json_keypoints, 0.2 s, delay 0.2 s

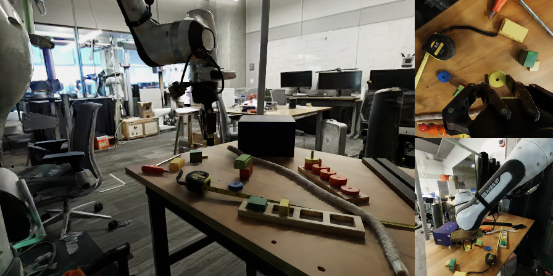R 534 248 91, 4 -1 -100, 51 86 1, 36. Camera 61 -304 257, 63 75 -21, 76 -65 -3
{"arm": {"points": [529.3, 249.7, 210.9, 519.9, 224.1, 90.7, 548.2, 272.1, 91.2]}}

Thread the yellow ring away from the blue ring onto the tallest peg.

{"arm": {"points": [605.0, 145.2, 226.7, 614.9, 130.3, 107.7, 617.2, 150.2, 107.1]}}
